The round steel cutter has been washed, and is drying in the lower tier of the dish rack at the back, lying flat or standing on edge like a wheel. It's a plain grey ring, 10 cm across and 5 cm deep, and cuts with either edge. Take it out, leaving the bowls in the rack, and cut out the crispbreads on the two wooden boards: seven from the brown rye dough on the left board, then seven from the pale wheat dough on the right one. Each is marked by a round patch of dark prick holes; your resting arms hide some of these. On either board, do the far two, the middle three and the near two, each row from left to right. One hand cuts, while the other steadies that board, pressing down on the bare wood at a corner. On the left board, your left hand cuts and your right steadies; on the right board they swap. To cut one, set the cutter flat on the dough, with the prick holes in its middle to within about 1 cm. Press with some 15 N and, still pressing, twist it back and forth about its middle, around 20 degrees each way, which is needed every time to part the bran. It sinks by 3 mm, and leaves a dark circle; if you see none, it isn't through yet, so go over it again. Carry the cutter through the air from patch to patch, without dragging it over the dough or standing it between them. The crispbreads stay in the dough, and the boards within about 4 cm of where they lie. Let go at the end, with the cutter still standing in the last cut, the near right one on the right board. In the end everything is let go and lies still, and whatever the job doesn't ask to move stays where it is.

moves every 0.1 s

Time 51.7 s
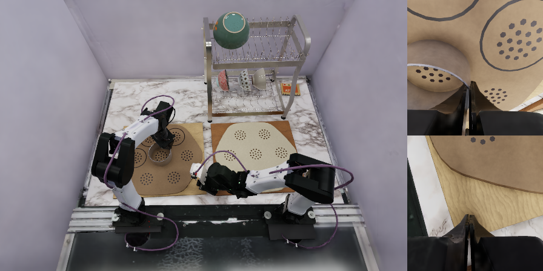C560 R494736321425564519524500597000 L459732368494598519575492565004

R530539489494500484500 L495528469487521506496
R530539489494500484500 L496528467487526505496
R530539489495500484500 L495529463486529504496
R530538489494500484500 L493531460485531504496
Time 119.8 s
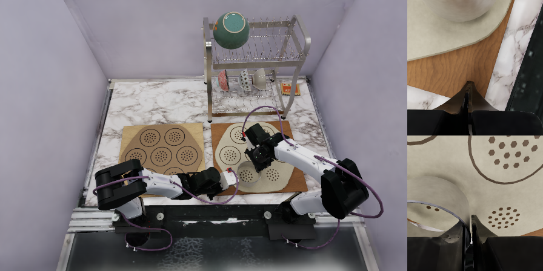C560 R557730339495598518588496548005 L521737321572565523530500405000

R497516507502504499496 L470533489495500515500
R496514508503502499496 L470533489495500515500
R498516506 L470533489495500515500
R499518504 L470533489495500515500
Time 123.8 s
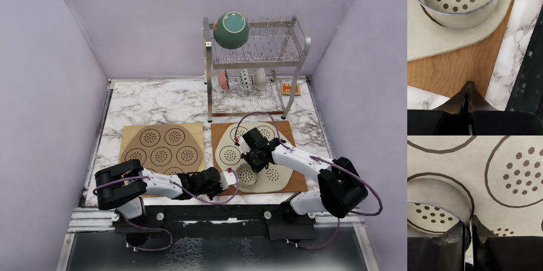C560 R554734342488597522572494569005 L521737321572565523531500405000

R520521479484499491496 L470533489495500515500
R524521474485513490496 L470533490495500515500
R527521471487520489496 L470533489495500515500
R529521467488525487496 L470533489495500515500
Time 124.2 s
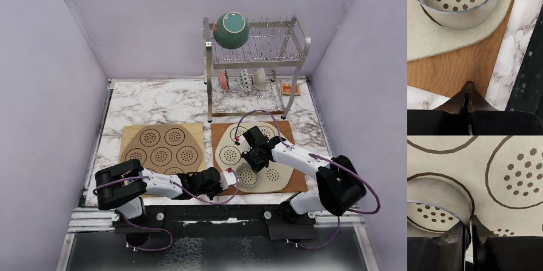C560 R554734341488597519576497565005 L521737321572565523531500405000

R531522465488528486496 L470533489495500515500
R518507482495523491496 L470533490495500515500
R505493499501516496496 L470533489495500515500
R514478501500510496496 L470533489495500515500
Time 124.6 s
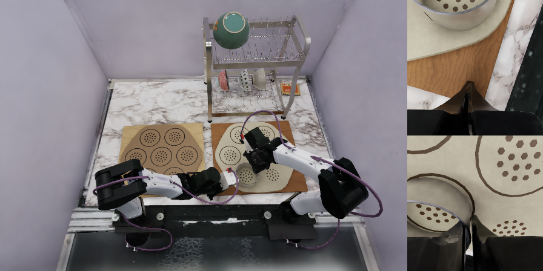C560 R556734340492598520587497550005 L521737321572565523531500405000

R524462502500506495496 L470533489495500515500
R536464505500504496496 L470533489495500515500
R544473507501502497496 L470533489495500515500
R551489503498499496496 L470533489495500515500
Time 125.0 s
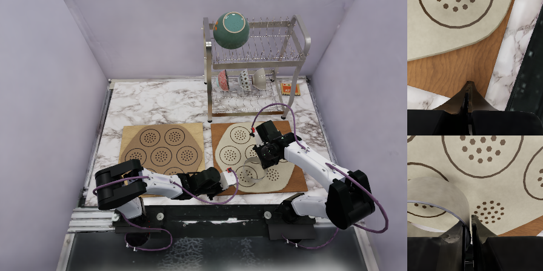C560 R566725342495597524591495542005 L521737321572565523531500405000

R537498498496496496496 L470533489495500515500
R534502497496494497496 L470533490495500515500
R535503497496493498496 L470533489495500515500
R541503499496494499496 L470533489495500515500
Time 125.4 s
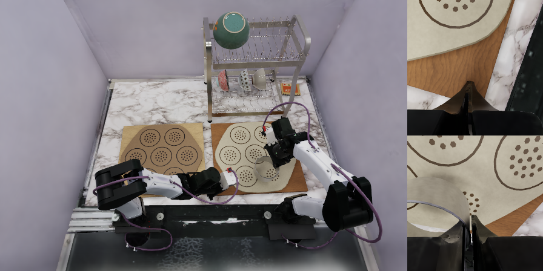C560 R578725343497598522591493541005 L521737321572565523531500405000

R536513500497495499496 L470533489495500515500
R523524499498493499496 L470533490495500515500
R509527498498492500496 L470533490495500515500
R501523502499494501496 L470533489495500515500
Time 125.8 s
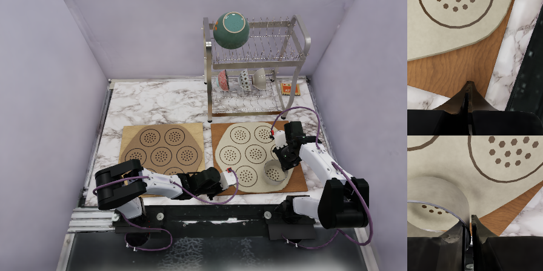C560 R586730341499598518590493543005 L521737321572565523531500405000

R499516508501496501496 L470533489495500515500
R499513509502497501496 L470533489495500515500
R499515507 L470533490495500515500
R499517504 L470533490495500515500
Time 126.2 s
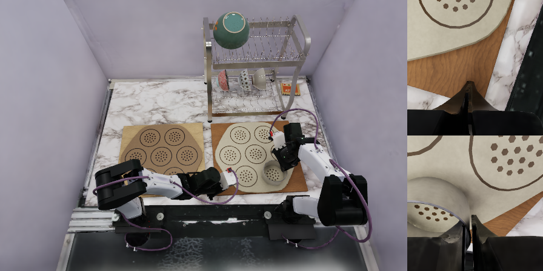C560 R586733342497598520589493545005 L521737321572565523531500405000

R500517499498499500496 L470533489495500515500
R501517494496500499496 L470533489495500515500
R501517491494500499496 L470533489495500515500
R502517488493500499496 L470533489495500515500
R502518485492500499496 L470533489495500515500
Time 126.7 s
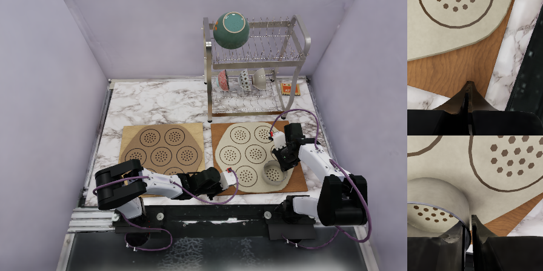C560 R586733342497598520589494545005 L521737321572565523531500405000

R502518482491500498496 L470533490495500515500
R502519479490500498496 L470533490495500515500
R502519479489500498496 L470533489495500515500
R502519479489499498496 L470533489495500515500
